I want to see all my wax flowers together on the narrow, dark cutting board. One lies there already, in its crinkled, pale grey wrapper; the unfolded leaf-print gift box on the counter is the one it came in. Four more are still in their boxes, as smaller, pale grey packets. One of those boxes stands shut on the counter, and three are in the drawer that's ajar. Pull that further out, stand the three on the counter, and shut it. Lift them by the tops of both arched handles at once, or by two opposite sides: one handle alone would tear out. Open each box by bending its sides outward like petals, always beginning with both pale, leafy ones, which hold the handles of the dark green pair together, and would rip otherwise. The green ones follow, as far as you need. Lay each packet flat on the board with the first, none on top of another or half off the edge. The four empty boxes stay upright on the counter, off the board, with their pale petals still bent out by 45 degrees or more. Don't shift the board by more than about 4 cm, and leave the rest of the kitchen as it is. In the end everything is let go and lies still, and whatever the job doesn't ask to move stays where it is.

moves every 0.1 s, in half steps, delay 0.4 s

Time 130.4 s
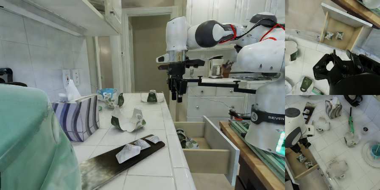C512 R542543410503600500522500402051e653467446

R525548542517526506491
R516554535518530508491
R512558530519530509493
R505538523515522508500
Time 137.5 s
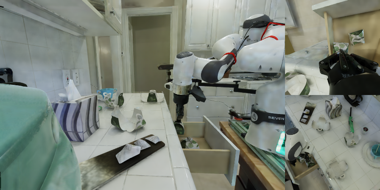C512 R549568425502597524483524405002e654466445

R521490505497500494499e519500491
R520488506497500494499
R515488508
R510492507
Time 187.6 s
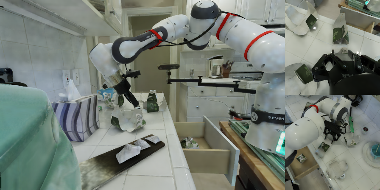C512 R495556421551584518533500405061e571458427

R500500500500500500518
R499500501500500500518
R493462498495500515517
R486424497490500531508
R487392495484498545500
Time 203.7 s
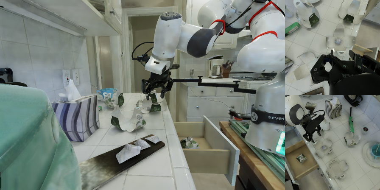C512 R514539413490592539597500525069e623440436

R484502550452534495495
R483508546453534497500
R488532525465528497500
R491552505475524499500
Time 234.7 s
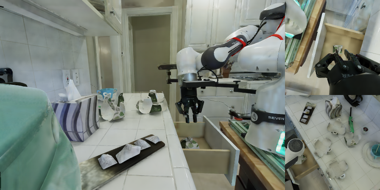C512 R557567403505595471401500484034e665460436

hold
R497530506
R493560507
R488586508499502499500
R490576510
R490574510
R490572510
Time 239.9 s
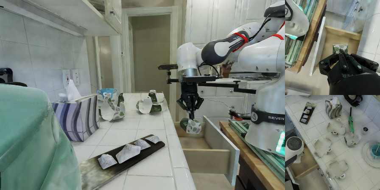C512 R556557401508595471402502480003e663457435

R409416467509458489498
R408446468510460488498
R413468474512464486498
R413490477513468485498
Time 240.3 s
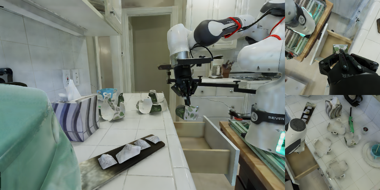C512 R548539396515596475407505464003e653454439

R410504480512470486498
R406512481512470486498
R403514481512470486498
R402512479513470488498
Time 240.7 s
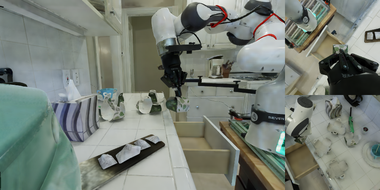C512 R534531388524595482417510444003e629449442

R403512481513470488498
R428508493513480491498
R436512496512482492498
R445516502512484492498
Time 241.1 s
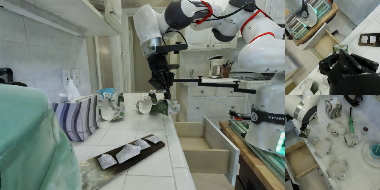C512 R521533382530594488428514432003e609446439

R447522505510484493498
R453522505510486493498
R466526510510490496498
R475528517511494498498
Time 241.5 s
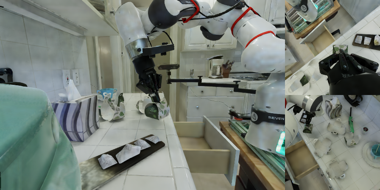C512 R513534378534594493435518426003e595445434

R484530523511496500498
R488530525511498500498
R488532525510498502498
R486532521510498502498
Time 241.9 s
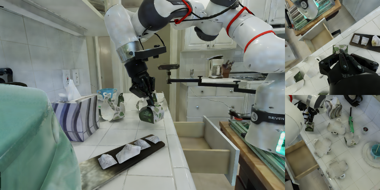C512 R509537375537593494440519423003e588446432

R487534518510498502498
R485532514508498503498
R484526512508498503498
R484522512507500505498
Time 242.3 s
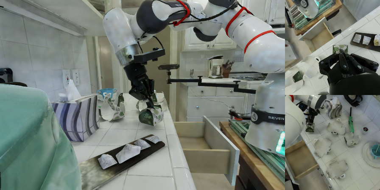C512 R509539376538592496440521423003e587447431

R482520513507500505498
R484520515507500505498
R484520515507500505498
R487516512506500503498
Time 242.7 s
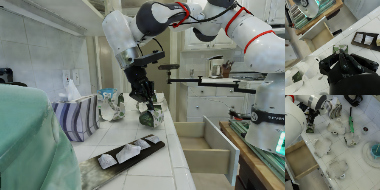C512 R509541376539592496441522422003e586447431

R491508508
R496502504
hold
hold
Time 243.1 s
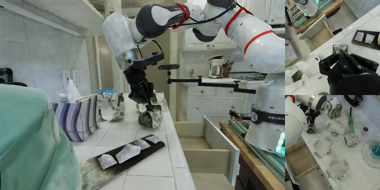C512 R508543378537593498441522423003e586447431

hold
hold
R501500501501500501534
R501500499500500500534
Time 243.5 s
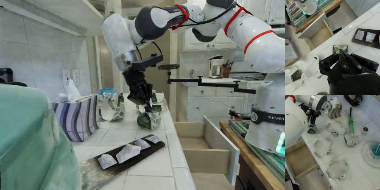C512 R507543378537593499441522423003e585447430

R501502499500500500530
R504502499500500500521
R503502497500500500511
R503502497
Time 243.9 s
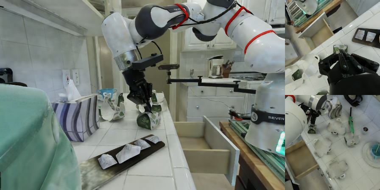C512 R506543378536593499440523423015e585447430

R503502497
hold
hold
hold
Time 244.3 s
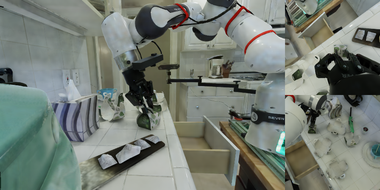C512 R507543378536593499440523423037e585447430

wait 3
R490472501500500500518
R479444501500500500518
R476448509493500507527
R482458513485500511517
R495476518480498511509
R501486516480498508500
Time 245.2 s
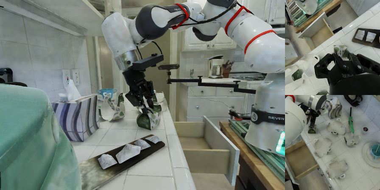C512 R506542378535594500440522423049e586446430

R505494512478498509512
R504498504477498510512
R504498502474496513509
R501498504474496513500
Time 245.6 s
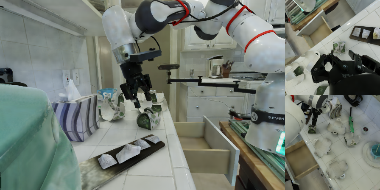C512 R502538381530595497439517423067e588446431

R501496501478496512500
R500492497483496508500
R502490493488496505500
R500490492491496505500
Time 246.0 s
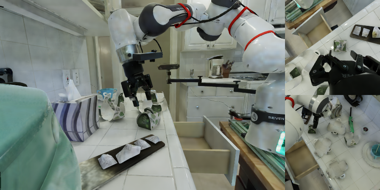C512 R502539383525596490438508422079e593447434

R499490493493496504500
R499490496493498504500
R499492499494498503500
R501494501
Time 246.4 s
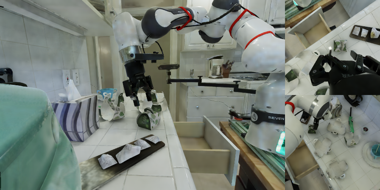C512 R502539384524596486438504422079e596448437

hold
hold
hold
hold
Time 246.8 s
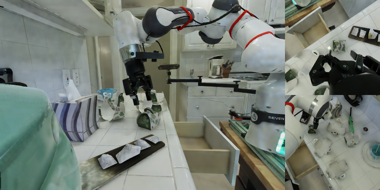C512 R502538383522596484439501421079e596450438

hold
hold
hold
hold
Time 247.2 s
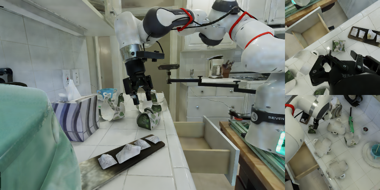C512 R502538383522596482439499421079e597451439

hold
hold
hold
R509512492496500493500
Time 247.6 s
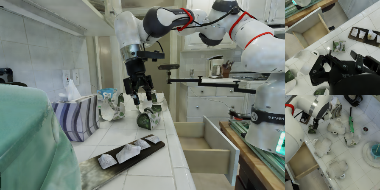C512 R503538383522596483439500421079e597451439

R521524481489500485500
R531536471484500480500
R537546460478500474500
R539548453474500472500
R537546452471500472500
R524538458475500479500
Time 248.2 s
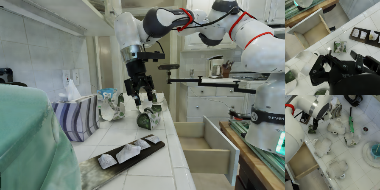C512 R505540383526595483439502421079e596452440

R515530467482500487500
R508520473486500491500
R505512479489500494500
R502506482490502495500
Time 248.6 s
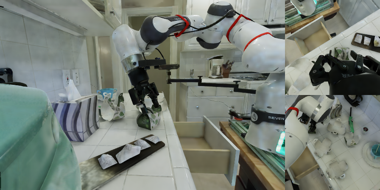C512 R511547378537590475440503420079e593456441

R502504485493502495500
R501504486493502495500
R501504486493502495500
R501502486493502495468
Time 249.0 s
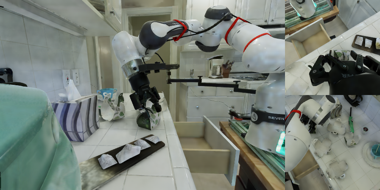C512 R512549377539588473440502420079e592458442

R499502487493500495468
R498502489498500504472
R499500493505500512482
R506500492517500525485
R510502490527500538485
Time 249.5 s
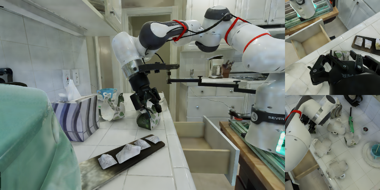C512 R513549376540587471440501420065e592459442

R520504495536500545485
R528506501541502550490
R531508504543502550490
R532508506545502551490
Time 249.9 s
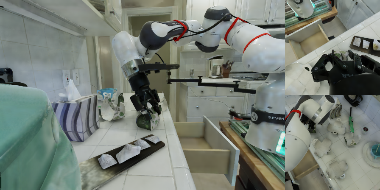C512 R511549373534590473440499420062e594457442

R531510504545502551490
R530510503542502551490
R527512502542502551490
R524512502542500551490
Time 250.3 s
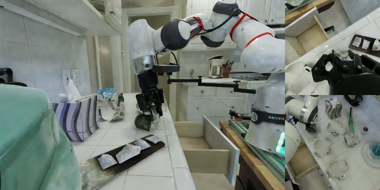C512 R513550371513599489440499420062e602450441

R524514502541500550490
R523514501539500548490
R518512502528500536490
R516512499527500535490
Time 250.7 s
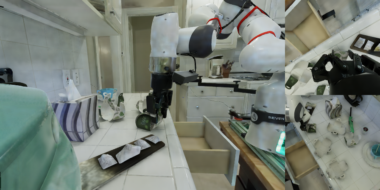C512 R516551370489599508440500420062e608442435

R511510500527500538490
R510508499523498533490
R512510495521498532490
R509510495519498529490
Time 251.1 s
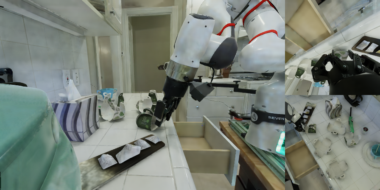C512 R518553370471593524439501421062e610434428

R507508493516498526490
R506506492513498520490
R503502492509496516490
R502500493507496510490
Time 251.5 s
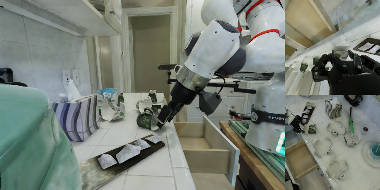C512 R519554371458584534439501421062e609429421

R502498493502496509490
R503498492501498507490
R503498492501498507490e503490483
R505500493503498506490
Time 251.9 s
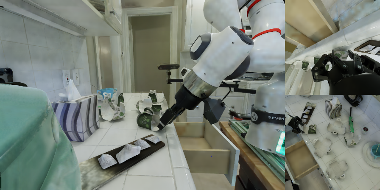C512 R519555370454580538439502421062e607426416

R503500497
hold
hold
hold
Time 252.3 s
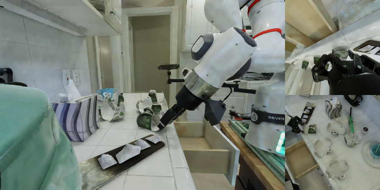C512 R519555369451579538439501421062e607425414

hold
hold
hold
R499500499497500500517
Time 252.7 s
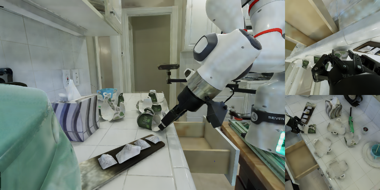C512 R519555370451578539439501421062e607424412

R499500499499498501516
R496490501499498501516
R493482504500500500508
R474450519
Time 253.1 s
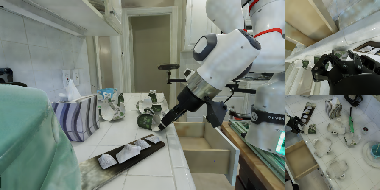C512 R519555370451578539439501421062e607424412

R456422532
R439430549
R430450560
R433474560
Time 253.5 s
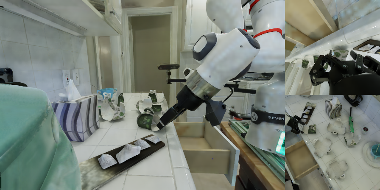C512 R517551371449577538440500420079e610424414

R440504550
R443524542
R457534527
R467534514
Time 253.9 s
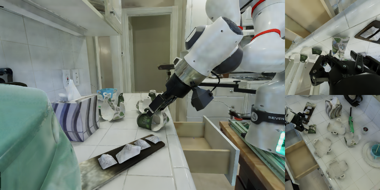C512 R508544378449577539439499421079e613426417

R477524505
R483516499
R487510498
R490506498
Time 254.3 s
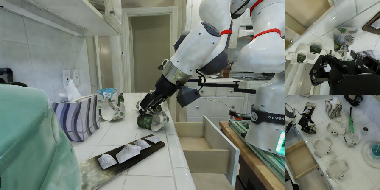C512 R502547384450578537439499421079e611426418

R490506498501500501469
R492504497501500501469
R492504500497500494472
R493502501492500488482
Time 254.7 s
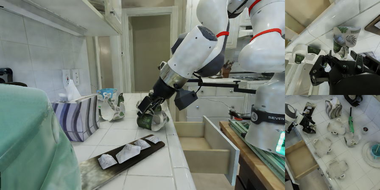C512 R501548384450578538440500420079e608426417

R491502505481500474487
R491504508473500462487
R490504510466500455487
R488506505462498453490
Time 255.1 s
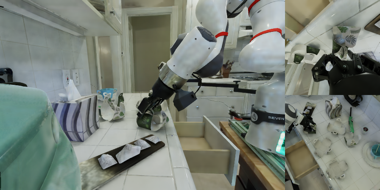C512 R500549384451579536439500420061e607427417

R490510498461496452490
R496514496459494450490
R499518493458494449490
R503522489457492447490
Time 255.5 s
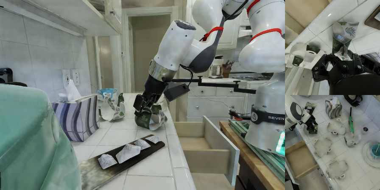C512 R497548387466590528437501422061e606429420

R505524487455492446490
R508526485454492444490
R508526482453492446490
R508526479453492446490
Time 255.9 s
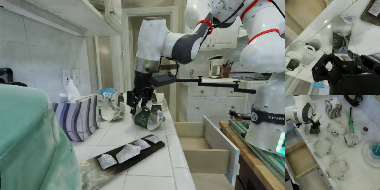C512 R494549390489599511437502423061e601437429

R512524478461492457490
R514524476462492459490
R518524475461490457490
R521520478465490462490
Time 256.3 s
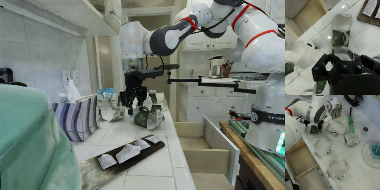C512 R492551392510599495436503423061e593447434

R519520477465490465490
R522520477465492465490
R525518477469492469490
R525516477473492473490
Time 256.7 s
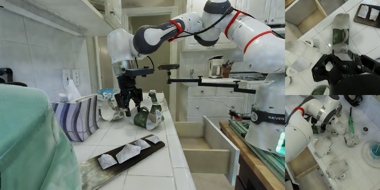C512 R491553392524596483437503423061e585455436

R526514476478490479490
R529512476481490482490
R531510477484490485490
R533510477484490485490
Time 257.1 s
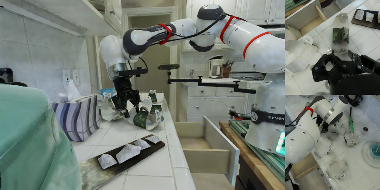C512 R490554392532592476436502423061e581460436

R528510483488492490490
R517508489492494494490
R509504495494498497490
R504500499
